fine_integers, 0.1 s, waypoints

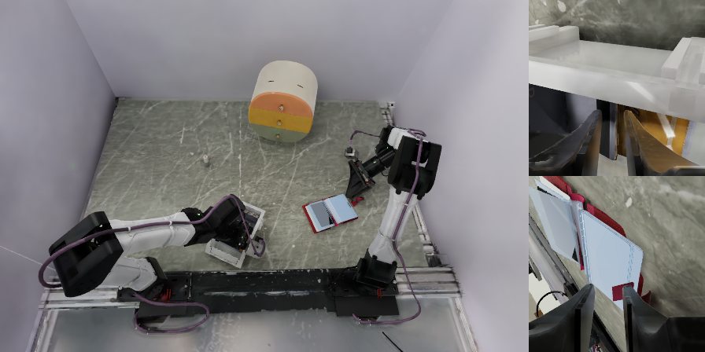R 292 -309 34, -27 74 -61, 21 -58 -79, 24. L 162 66 31, 15 -53 -83, -84 38 -39, 16. Camera -175 35 938, 51 -5 -86, -3 -100 4
29170,-30865,3433,-22042,-3829,1892,2386,16221,6590,3138,14460,-24860,8419,1579

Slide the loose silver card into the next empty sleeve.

29172,-30799,3457,-22098,-3842,1880,2364,16972,6717,3793,14457,-25347,10096,1700
